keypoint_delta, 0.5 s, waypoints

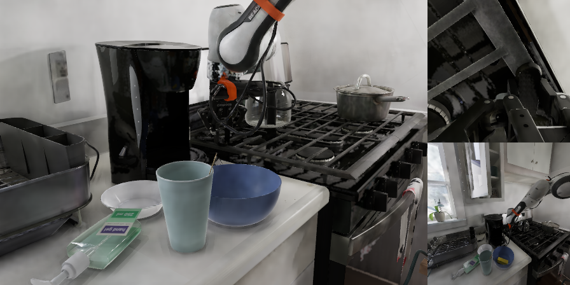R 18 284 985, -3 99 13, -95 1 -32, 29. Camera 334, 0 29 96, 100 2 0

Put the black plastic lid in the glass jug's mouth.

R500498502469501491523499509
